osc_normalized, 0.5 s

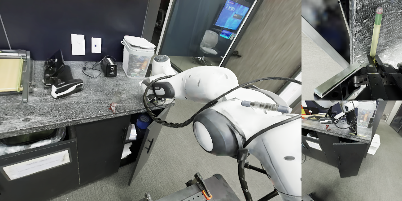R 833 -96 20, 22 -33 -92, 97 15 18, 7. Camera 185 362 566, 69 -43 -58, -36 -90 24

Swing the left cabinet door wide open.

[-0.010, 0.002, 0.073, 0.000, 0.000, 0.000, 0.37]
